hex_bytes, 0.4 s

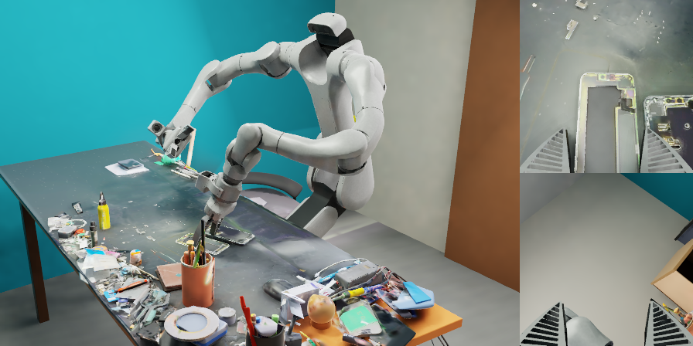R -238 507 1666, 27 -27 -93, -57 73 -38, 89. L -173 801 1611, -37 90 24, 54 0 84, 82. Base. Camera 830, 0 34 94, 100 0 0

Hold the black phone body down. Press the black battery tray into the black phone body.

8008008008008008003FA8118028728037F980B4FC800800800
